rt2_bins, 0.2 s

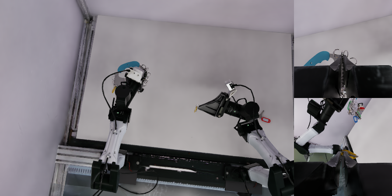R 267 -38 249, 25 97 0, 50 -13 -86, 3. L 396 235 251, 92 -36 -12, -36 -93 3, 2. Camera 11 173 1369, 23 3 -97, 11 -99 0

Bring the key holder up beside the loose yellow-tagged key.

0 130 127 131 139 149 124 255 122 112 130 127 126 114 255
